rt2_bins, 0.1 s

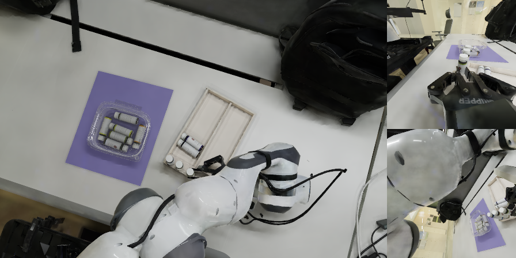R 450 -183 59, -13 95 -30, 99 12 -3, 22. Camera 353 -221 1334, 18 6 -98, 29 -96 -1

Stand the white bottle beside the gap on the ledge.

0 128 128 128 128 128 128 255
